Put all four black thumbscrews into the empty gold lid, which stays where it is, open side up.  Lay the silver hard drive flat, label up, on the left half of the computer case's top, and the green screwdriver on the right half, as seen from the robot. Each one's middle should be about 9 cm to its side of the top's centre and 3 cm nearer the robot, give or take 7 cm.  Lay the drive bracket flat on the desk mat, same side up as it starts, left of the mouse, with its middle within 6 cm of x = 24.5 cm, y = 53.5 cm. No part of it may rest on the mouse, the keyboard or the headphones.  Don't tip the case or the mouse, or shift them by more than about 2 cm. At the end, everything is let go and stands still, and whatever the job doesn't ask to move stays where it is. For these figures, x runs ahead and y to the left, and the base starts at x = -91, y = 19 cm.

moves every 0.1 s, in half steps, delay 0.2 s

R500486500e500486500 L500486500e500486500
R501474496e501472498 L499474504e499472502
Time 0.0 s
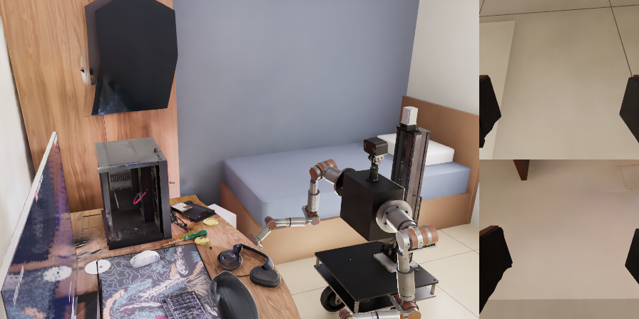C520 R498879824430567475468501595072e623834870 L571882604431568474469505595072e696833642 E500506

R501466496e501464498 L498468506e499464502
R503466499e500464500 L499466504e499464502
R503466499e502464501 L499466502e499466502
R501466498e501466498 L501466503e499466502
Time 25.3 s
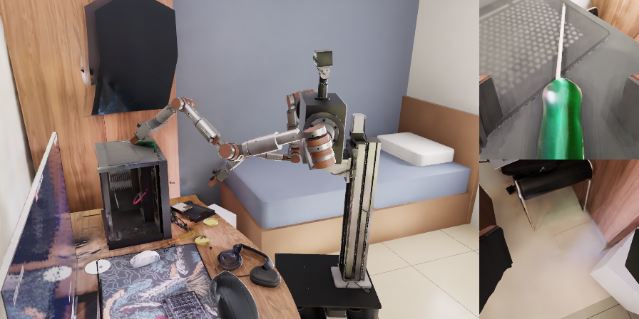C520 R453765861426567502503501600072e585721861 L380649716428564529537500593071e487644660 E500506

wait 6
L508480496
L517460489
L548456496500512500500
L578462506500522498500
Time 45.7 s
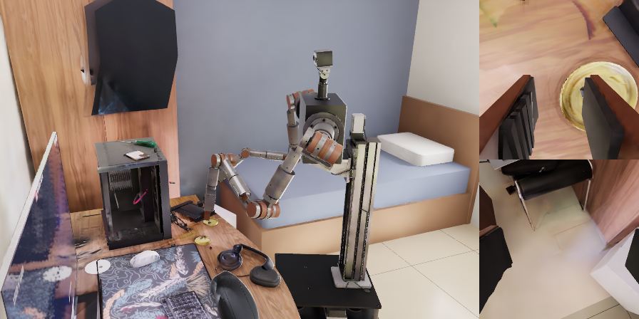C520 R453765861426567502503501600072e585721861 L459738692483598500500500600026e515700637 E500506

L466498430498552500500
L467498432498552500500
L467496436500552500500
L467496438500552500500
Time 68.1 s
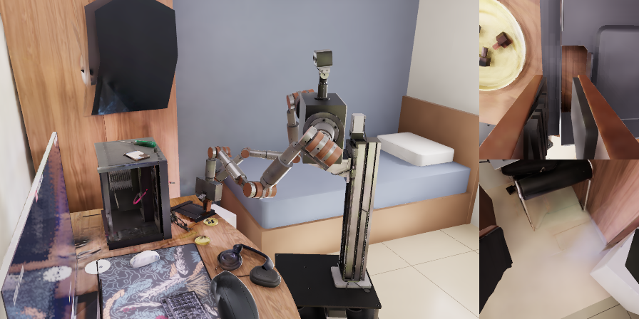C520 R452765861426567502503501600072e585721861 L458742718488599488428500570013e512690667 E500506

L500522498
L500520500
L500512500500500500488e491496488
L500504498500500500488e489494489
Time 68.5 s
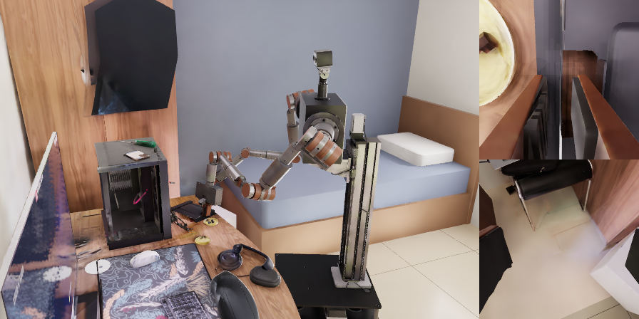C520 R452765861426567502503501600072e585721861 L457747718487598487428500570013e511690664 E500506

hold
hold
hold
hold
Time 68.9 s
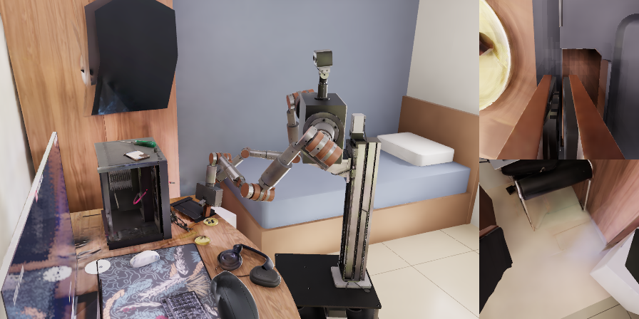C520 R452765861426567502503501600072e585721861 L457748717487598487428500570003e509690663 E500506

L500482500
L500466500
L498454502
L498448502
L498458502e478478491
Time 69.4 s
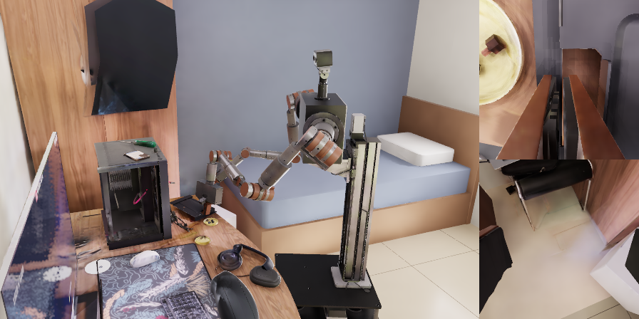C520 R452765861426567502503501600072e585721861 L457744717487598486429501570003e509689663 E500506

L498470502e477478487
L496484498
L500494500
hold
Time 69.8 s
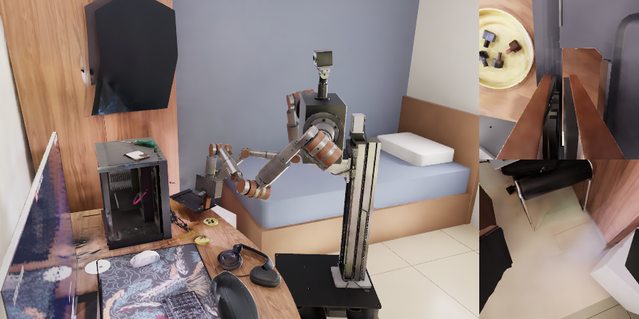C520 R452765861426567502503501600072e585721861 L457736717487598486428500570003e505685662 E500506

hold
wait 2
L505494480
L510488461
L515484435
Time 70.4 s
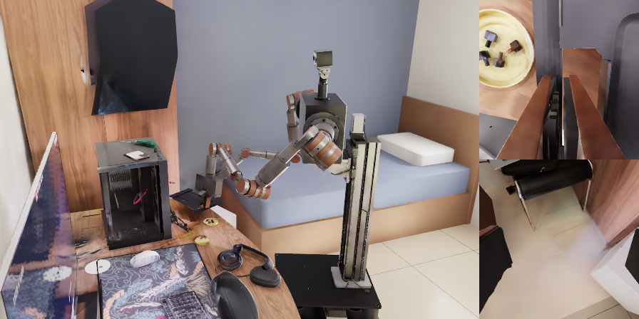C520 R452765861426567502503501600072e585721861 L457735717487598486429500570003e505685661 E500506

L520478417
L519480395500510500498
L518484383500518500498
L516492377500526502498
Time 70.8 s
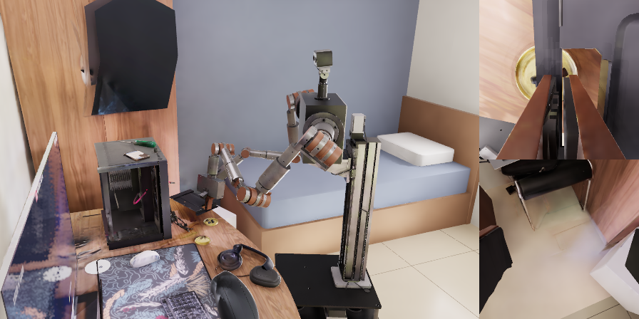C520 R453765861426567502503501600072e585721861 L461731702487598487430500571003e506690648 E500506

L512496377500534502498
L512498375498536500498
L512498375498536500498
L510498373498534500498
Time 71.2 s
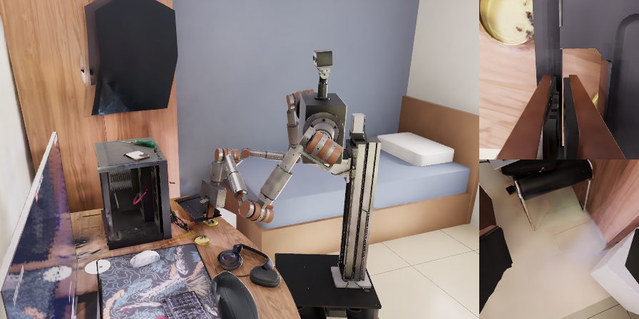C520 R453765861426567502503501600072e585721861 L464729677483598490448500585003e509693623 E500506

L507498371498534500498
L500498374500536500498e554472375
L494500372500538500498e560464381
L486502373498522500498
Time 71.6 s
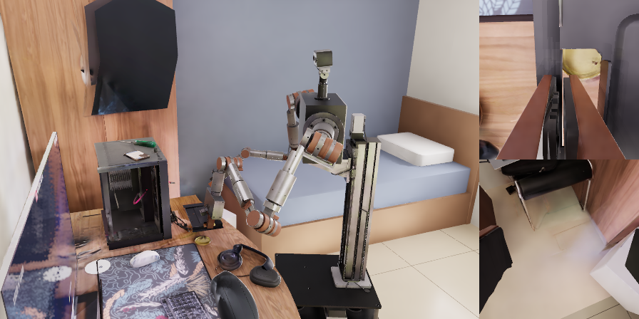C520 R452765861426567502503501600072e585721861 L466728651481598495474500597003e516689594 E500506

L480502373498508500498
L470502377
L462504378
L456506382
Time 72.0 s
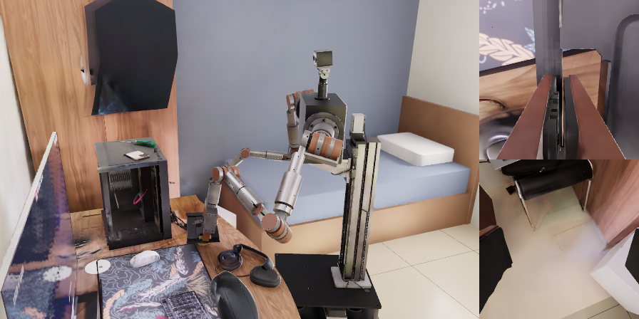C520 R452765861426567502503501600072e585721861 L463729625481598499490499599003e528681574 E500506

L452506386498500500498e517478475
L453508394e509484486
L453510402
L464524426
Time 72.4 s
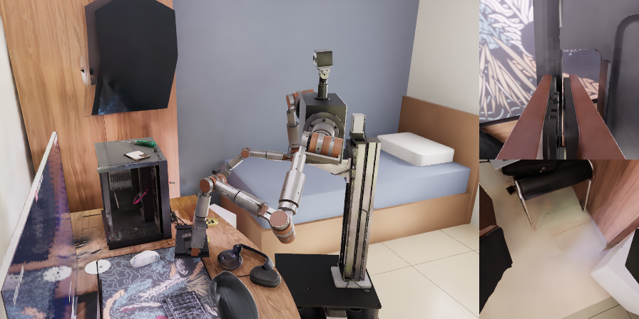C520 R452765861426567502503501600072e585721861 L453730601481598498491500600003e533674565 E500506

L474536449
L482546469
L489548481
L494538490
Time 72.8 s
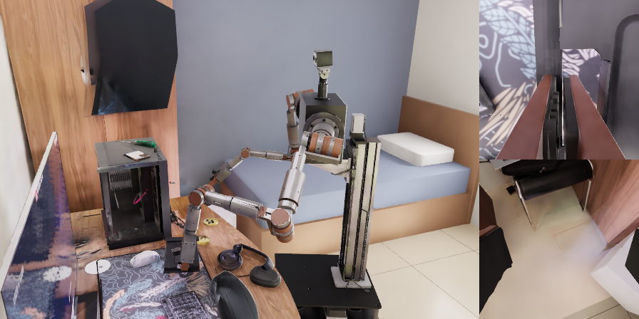C520 R452765861426567502503501600072e585721861 L446736586481598497490501599003e533672564 E500506

L498526496
L498522498
L500522498
L500512500500502500514
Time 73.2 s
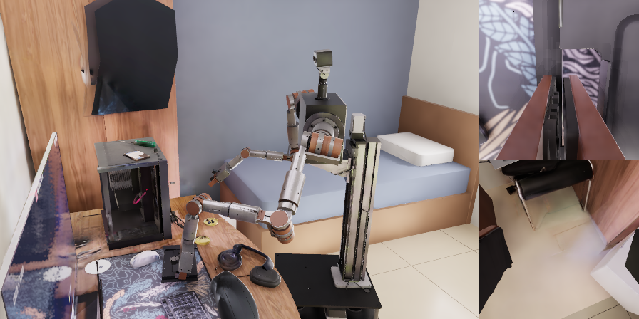C520 R452765861426567501503501600072e585721861 L445743584480598498490500599003e533675566 E500506

L500502500500502500509
hold
hold
hold
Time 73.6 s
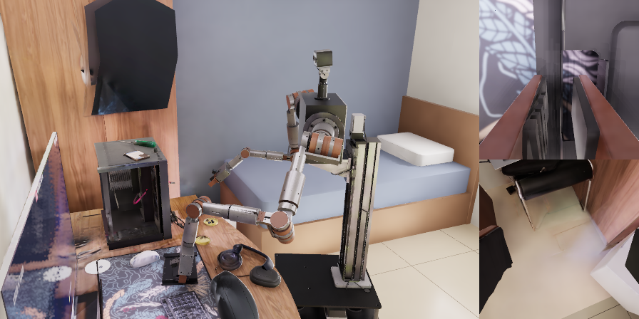C520 R452765861426567501503501600072e585721861 L445746584480598498490500600013e533675566 E500506

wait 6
L500480500
L502458500
L508440496
L514430489
L519424485
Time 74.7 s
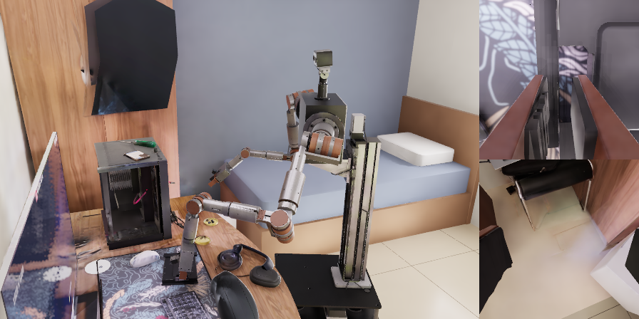C520 R452765861426567502503501600072e585721861 L445740584481598498491500600013e533673565 E500506

L525418483
L519438485
L511460489
L506482496
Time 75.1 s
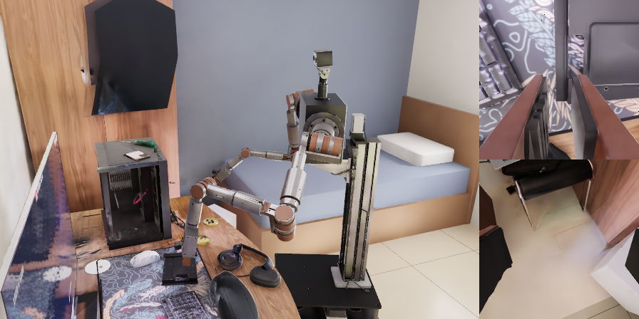C520 R452765861426567502503501600072e585721861 L450724582480598498491500600013e536667560 E500506

L500494498
hold
hold
hold
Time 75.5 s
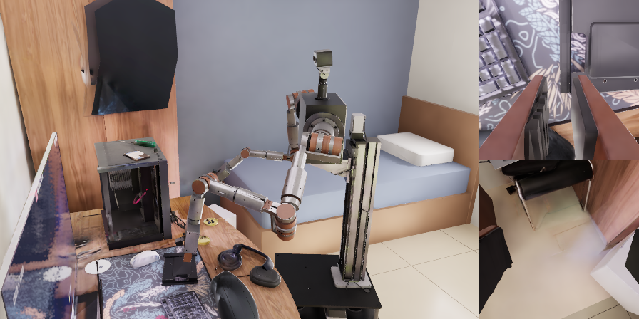C520 R452765861426567501503501600072e585721861 L451721581480598498491500600013e536665559 E500506

hold
hold
hold
hold
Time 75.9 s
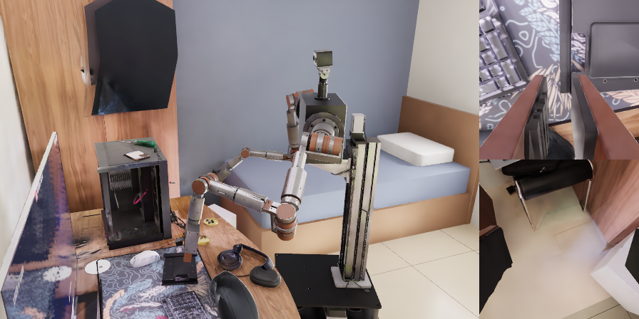C520 R452765861426567501503501600072e585721861 L451721581480598498491500600013e536665559 E500506

hold
hold
hold
hold
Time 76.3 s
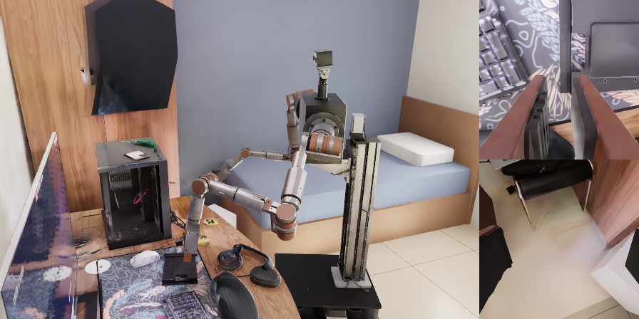C520 R452765861426567501503501600072e585721861 L451721581480598498491500600013e536665559 E500506

hold
hold
hold
hold
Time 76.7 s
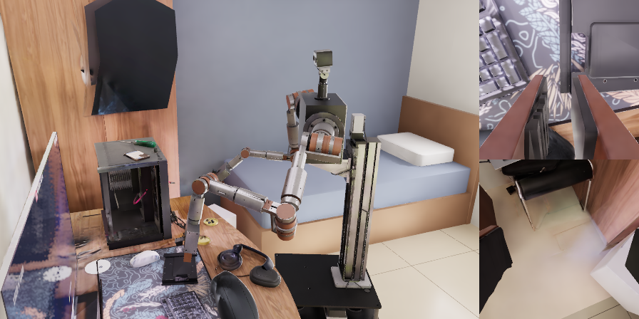C520 R452765861426567501503501600072e585721861 L451721581480598498491500600013e536665559 E500506

done
